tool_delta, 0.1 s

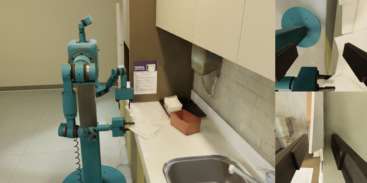R -34 879 1662, 99 0 13, 0 100 0, 37. L -107 815 1866, 1 100 -7, 99 0 14, 72. Camera 884, 0 34 94, 100 0 0

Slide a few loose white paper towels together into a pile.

R500500500500500500495 L500500500
